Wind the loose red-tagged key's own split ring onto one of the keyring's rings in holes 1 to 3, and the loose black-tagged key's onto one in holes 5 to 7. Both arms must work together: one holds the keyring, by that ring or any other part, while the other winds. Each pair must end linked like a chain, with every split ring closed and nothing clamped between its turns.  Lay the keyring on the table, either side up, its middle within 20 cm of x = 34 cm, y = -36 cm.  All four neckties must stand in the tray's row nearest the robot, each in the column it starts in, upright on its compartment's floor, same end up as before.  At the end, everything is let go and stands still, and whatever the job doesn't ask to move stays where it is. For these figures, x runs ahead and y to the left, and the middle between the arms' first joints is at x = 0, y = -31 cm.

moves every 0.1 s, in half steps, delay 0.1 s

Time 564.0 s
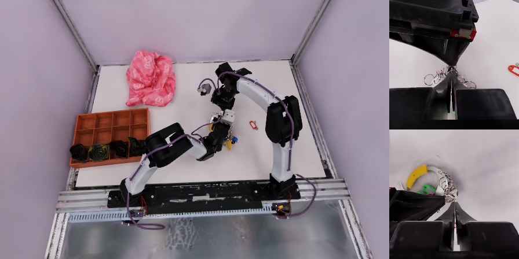C562 R530718391474596507529501596003 L531719387528509596595510471002

R502508493489504476498 L487536491491500513499
R502508493490504480498 L487536491491500513499
R502508493491504484498 L489536491491500513499
R504508493492504488498 L489536491492500515499
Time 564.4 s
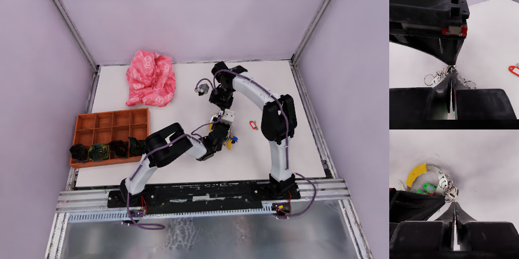C562 R530718392479598506529500596003 L531719387528509596595510471002

R504508493493504490498 L489536491492500515499
R504510493493504490498 L489536491491500513499
R501510491493504490498 L489536491492500515499
R504510493493504490498 L489536491492500515499
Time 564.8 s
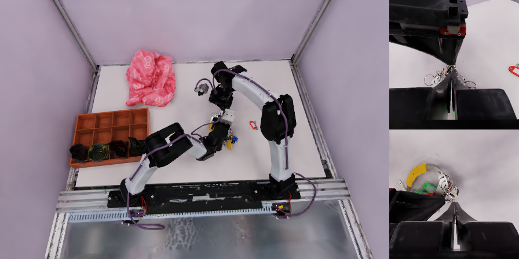C562 R530718392480598505530501595003 L531719387528509596595510471002

R504510493495502491498 L489536491492500515499
R504510493496502495498 L489536491491500513499
R506508492 L489536491492500515499
R506508492 L489536491492500515499
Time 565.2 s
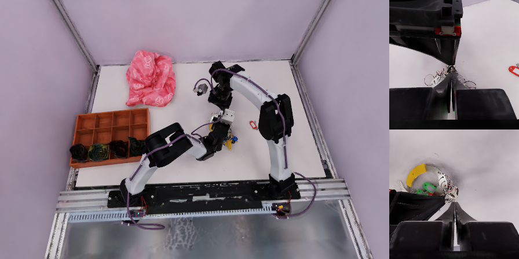C562 R530718392483598505531500595003 L531719387528509596595510471002

R504508493 L489536491492500515499
R504508493 L489536491492500515499
R506510492494500495498 L489536491493500517499
R506510492493500492498 L489536491494500521499
R508510491492500488498 L489536491495500525499
R508508493493498485498 L489534491496500526499
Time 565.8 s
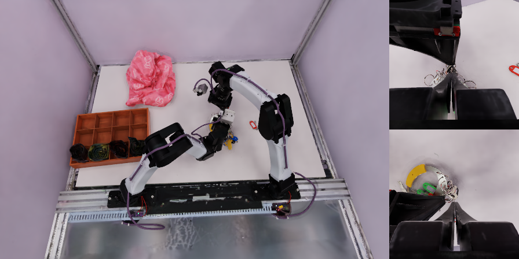C562 R529719392484599504531501595003 L531719387528510596595511471002

R509504495493500483498 L491530490497500526499
R513502494494500481498 L491526490497500526499
R515500493492500481498 L493524492500500527499
R517500493494500481498 L493524490500498527499
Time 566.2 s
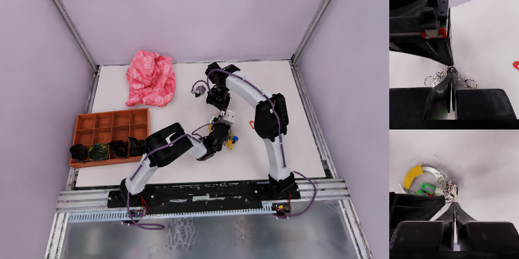C562 R529721392490599502531501595003 L530720387528511595594517471002

R520498492492500480498 L495522489502498527499
R520498490492500480498 L495520489501498525499
R522496489492500480498 L495520489501498525499
R521496487491500478498 L492520488501498525499
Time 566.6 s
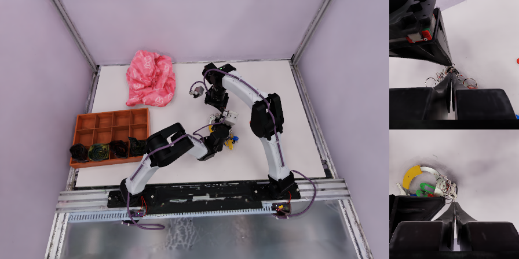C562 R528721392495600501530501595003 L531721387527511595593524471002

R523496487491500478498 L492518488501496525499
R525496486490500476498 L492518488501496525499
R528496487492500475498 L492518488501496525499
R529496485490500476498 L492516488502496527499
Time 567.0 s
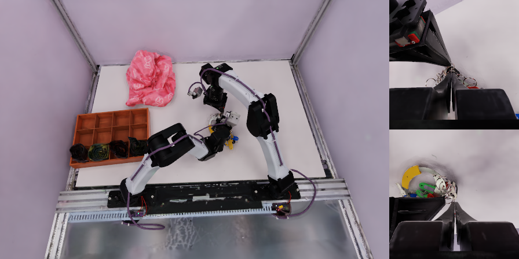C562 R528722392501600499531501595003 L531721387527511596591529471002

R529496485492500480498 L492516488501496523499
R529494485492498481498 L492516488500496519499
R527494485493498483498 L492516488498496515499
R527494485493498485498 L491514490498496513499
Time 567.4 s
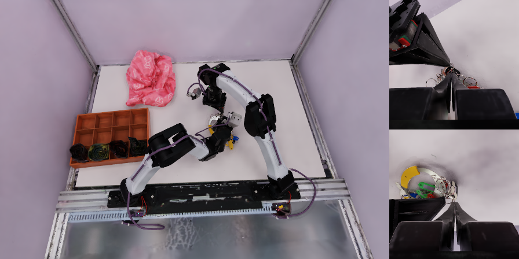C562 R528722392504600498531501595003 L531722387527512596590533471002

R527494485493498485498 L491514490500496513499
R527494485494500487498 L491514490500496513499
R525494486494500487498 L491514490500496513499
R524494489495500489498 L489514491500494513499
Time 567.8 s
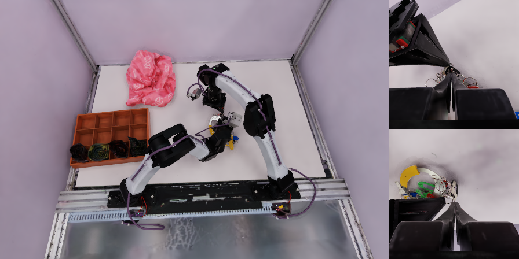C562 R529722392506600498530501595003 L532722386527512595589533470002

R520494490495500491498 L486516494500494513499
R517496493496500493498 L482516495498494513499
R513496494 L480518498498492513499
R510496497 L479518498498492513499
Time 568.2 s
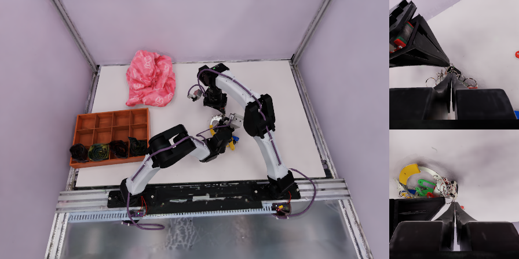C562 R530722391509600496530501595003 L533721385529511595589533469002

R508496498 L479518498498492513499
R504498499 L477518499498492513499
L475520499498492513499
L475520499498490513499
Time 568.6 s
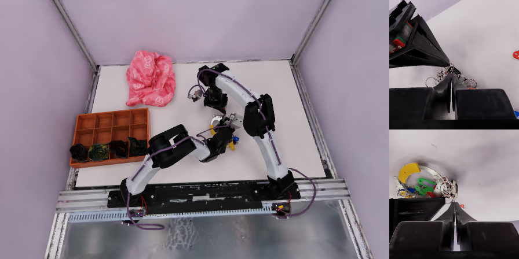C562 R531721390510599496530501595003 L534721385530511595589533468002

L475520499498490513499
L475520499498490513499
L475520499498490513499
R502498499 L473520500495490504499
L471518501492490494499
L471518501490490486499
R502500499 L469520501485492479499
L469518501484492474499
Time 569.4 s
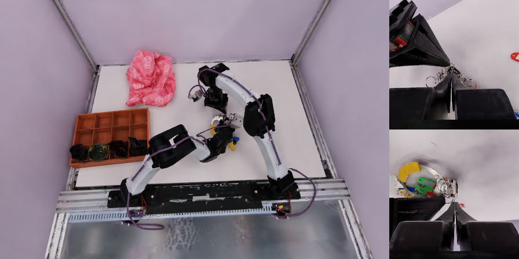C562 R532721390511599495531502595003 L535721385530511595591528468002

L468516504482492470499
R496502501 L468516504482490470499
R498502501502500501498 L468516504484490469499
L468516504484490467499
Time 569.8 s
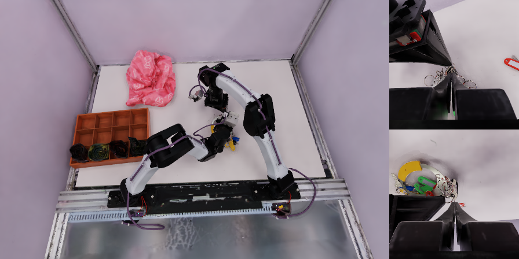C562 R532721390511599495531502595003 L534721385532511594593512466002

L468516504484492467499
L468516504482492468499
R499500502 L470516503482490468499
R499500502502500499498 L470514503482490468499
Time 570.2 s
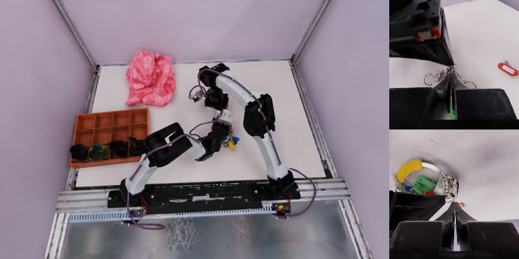C562 R532722390512599494531502595003 L533721385535512593594496465002

R499498502 L470514503483490465499
R499496502 L470512503485490473499
R499496502 L471512502488490483499
R499496502 L471512502491490490499
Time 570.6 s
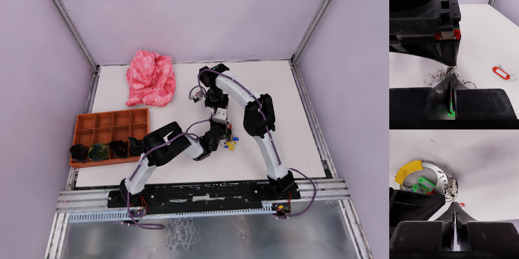C562 R532722390512599494531502595003 L533721386537511592592483465002

L473514502493490496499
L473514500493490498499
L473514500493490498499
L473516500494490500499
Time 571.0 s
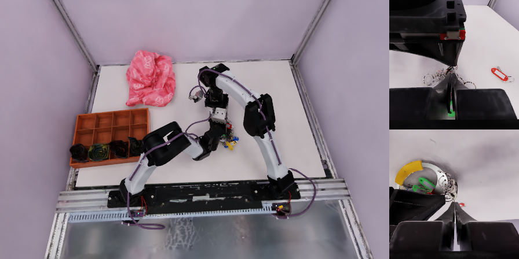C562 R532722390512599494531502595003 L533721386537511592592481466002

L473514500494490500499
L473514500494490500499
L471516501492490500499
L471516501492490500499
L473516500492492500499
L470518499492492502499
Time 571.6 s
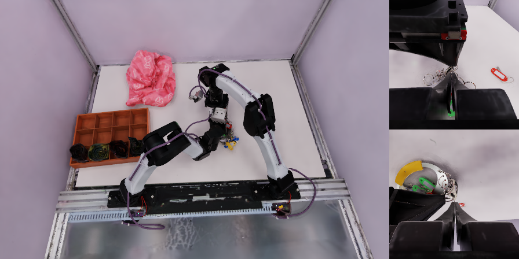C562 R532722390512599494531502595003 L533721386536511592592480466002

L470518499492492502499
L472516498492492502499
L473514500494492502499
L473514500494492502499
L473514500494492502499
L473514500494492502499
L473514500494492502499
L473514500494492502499
L473514500494492502499
L473514500494492502499
L473514500494492502499
L475514499494492502499
L475514499494492502499
L473514500495492504499
L473516500495492504499
L473516500493492504499
L473514500495492504499
L473516500493492504499
L472516498493492504499
L473516500493492504499
R500502500 L472518498493492504499
R500502500 L474520497493492504499
R502504499 L476522497493492504499
R504508499 L478524496493492504499
R506510498 L480528496493492504499
R510514499 L484532495493492504499
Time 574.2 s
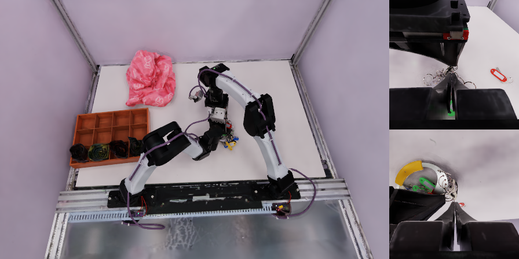C562 R532721390511599495530501595003 L533721386537511592592479466002

R512516498 L486534496493492504499
R516520497 L492536494494492506499
R518522497 L494540495494490506499
R520524496 L494542495494490506499
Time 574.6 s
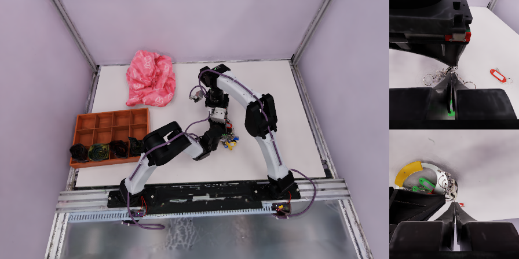C562 R533722390512599498530499595003 L533721386536510593592478466002

R521526494494500500498 L494544494494490506499
R520526492492500500498 L495544491492492507499
R520528492492498500498 L495546491492492509499
R520528492490498501498 L495546491492492509499
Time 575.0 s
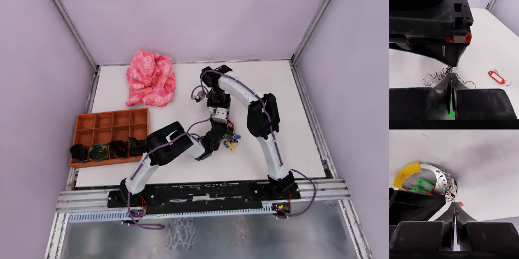C562 R535722390512599499531497595003 L536721387536509593591478466002

R518528490490498501498 L495546489492492509499
R516528491490498501498 L493548490490490509499
R514528490492498502498 L490548488491490511499
R512528490492498502498 L488546489491492511499
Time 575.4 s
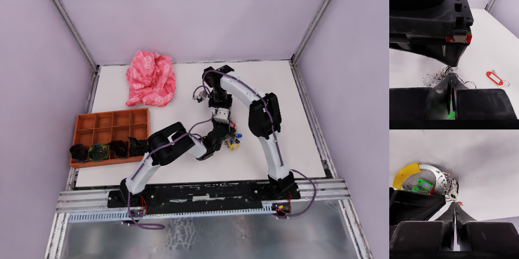C562 R537722391512599499531497595003 L537721387536508593591477467002

R510528491490498503498 L486546490491492511499
R506526492490498501498 L482546489491492511499
R506526492490498501498 L483546491491492511499
R505526490490498501498 L482546489491492511499
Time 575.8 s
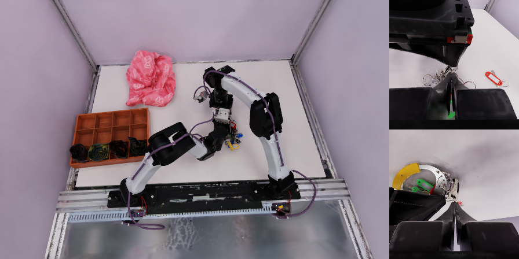C562 R538722390512599499531497595003 L538721387536508593591477466002

R505526490490498501498 L482546489491492511499
R505526490490500501498 L480546489491492511499
R503524491490500501498 L480546489491492511499
R504524493492502502498 L480546489491492511499
R502524493492502500498 L481546491491492511499
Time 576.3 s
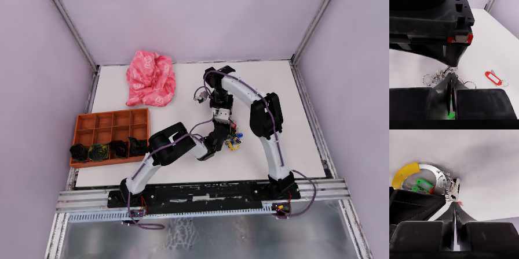C562 R538723390512599498530498595003 L538722386536508593591477466002

R502522493494502500498 L479544492491492511499
R499522496 L477544494491490511499
R499522496 L475544495491490511499
R497520497 L475544495491490511499
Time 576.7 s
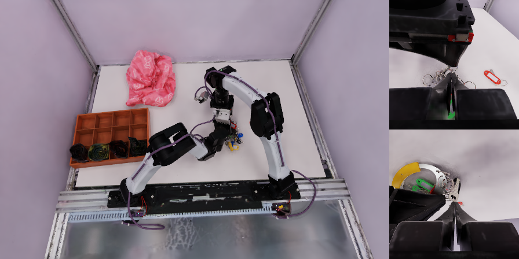C562 R539723390511599497530499595003 L539722386537509592591477466002

R497520497 L475544495491490511499
R497520497 L475544495491490511499
R497520497 L475544495491490511499
R498520499 L475544495491490511499
R498520499 L475544495491490511499
R496520499 L474544496491490511499
R496520499 L474544496491490511499
R496520499 L474544496491490511499
R496520499 L475544495491490511499
R500500500500500500498 L500500500500500500499
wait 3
R495496504 L496498501
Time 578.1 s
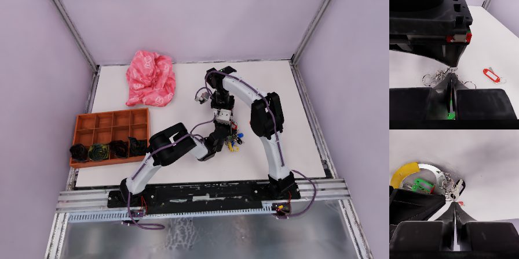C562 R539724389512599496531500595003 L539722385539509592591478464002

R495496504 L496498501
R495496504 L496498501
R495494504 L496498499
R495494504 L496498501
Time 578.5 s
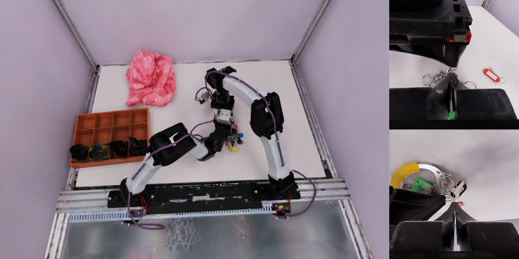C562 R540724389512599496531500595003 L540722385539509592591478464002

R495494504 L496498501
R495494504 L494498502
R495494504 L494498502
R495494504 L496498501
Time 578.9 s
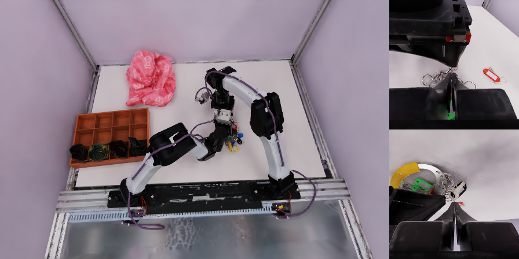C562 R540724389512599496531500595003 L540723385539509592591478464002

R495494504 L496498499
R497494503 L496498499
R497494503 L494498502
R499494502 L494498502
R501494502 L494498502
R502494501 L496498499
R504494499 L496498499
R506494498 L496498501
R508494500 L494496502
R510492497 L494498502
R511492496 L496498501
R513492496 L494498502
R515492495 L494498502
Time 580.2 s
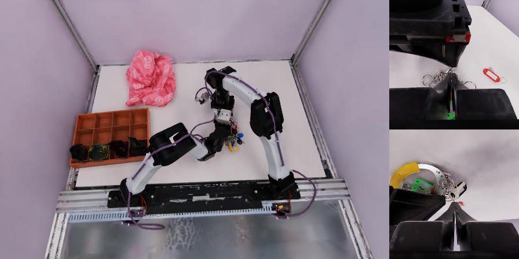C562 R540724389512599496530501595003 L540723385539509592591478464002

R517490495 L494496500
R519490494501500504498 L496496499
R519488494 L496496499
R518488497 L494496502
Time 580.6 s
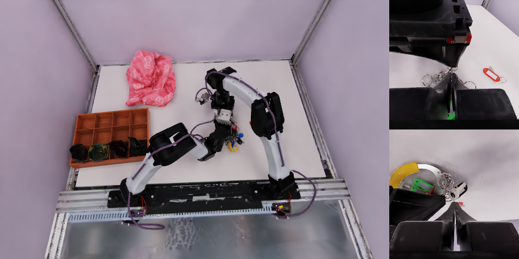C562 R540724389511599496529501596003 L540723385539510592591478464002

R518488497 L492494502501494498499
R518488497 L492494502501494498499
R518488497 L492494502501494498499
R516488497 L492494502501494498499
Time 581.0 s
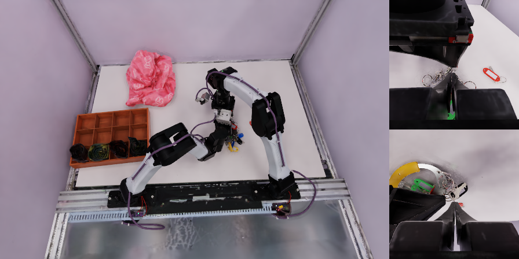C562 R540724389510599496529501596003 L540723385540510591590478463002

R516488497 L492494502501494498499
R514488498 L490494503501494498499
R513488496 L490494503501494498499
R511488496 L489494504501492498499
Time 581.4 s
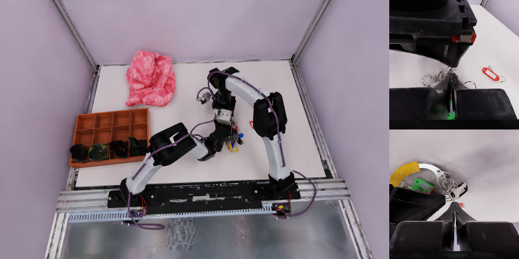C562 R540724389508600496530501595003 L540723385540510591590478463002

R510490497 L489496504501492498499
R510490499 L489496504501492498499
R508490500 L487496504501492498499
R508492500 L489496504501492498499
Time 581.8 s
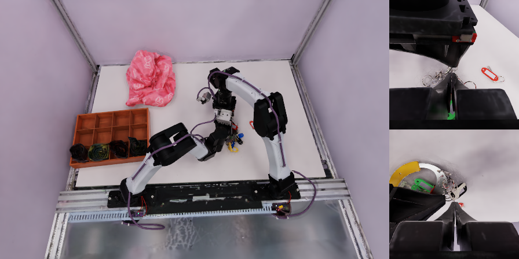C562 R541724389508600496530501595003 L540723385541509591590477462002

R508492500 L487498504500492500499
R506494500 L487498504500492500499
R506494500 L487498504501492502499
R504494501 L487500504501492502499
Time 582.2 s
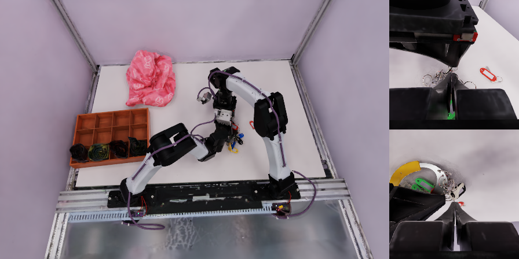C562 R541724388509600495530502595003 L541722384541509591589476462002

R502496501 L487500506501492502499
R503496503 L487500506501492502499
R503496503 L485500507501492504499
R501496504 L485502507501492504499
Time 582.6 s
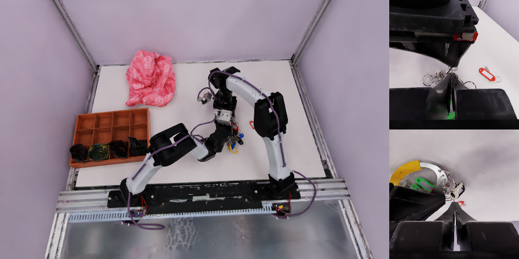C562 R542723388509599495530502595003 L541722384541508591589475462002

R501498504 L485502507501492504499
R501498504 L485502507501492504499
R501498504 L483502507501492504499
R499498504 L483502507501492504499
R499498504 L483502507501492504499
R499498504 L483502507501492504499
R499500504 L483502507501492504499
R499500504 L483504507499492504499
R499500504 L483502507499492504499
R501500504 L483504507499492504499
R503500503 L483504507500492506499
R503500503 L483502507502492506499
R505500503 L483502507502492506499
R507500502 L483504507500492506499
R507502502 L483504507500492506499
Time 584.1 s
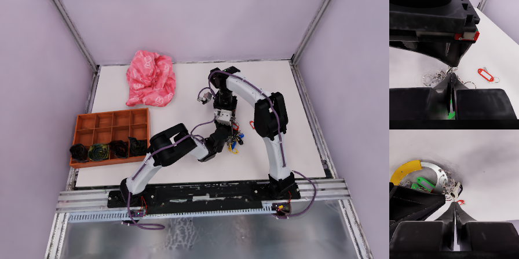C562 R542723388510599495530502595003 L541722384541508591589474462002

R509502501 L483506507500492506499
R511504501 L483506507500492508499
R511504501 L483506507500492508499
R513506500 L483508507500492508499
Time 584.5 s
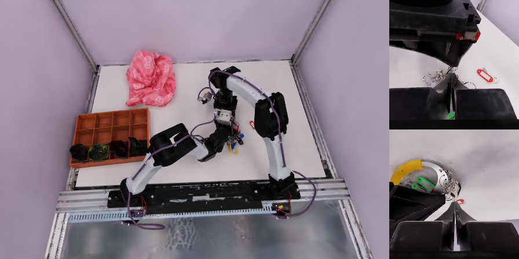C562 R542722388510599496530501595003 L542721384541507591589473462002

R511506501 L481508508500492508499
R511508501 L481508508499492509499
R509508501 L480510510499492509499
R509508501 L480510510499492511499
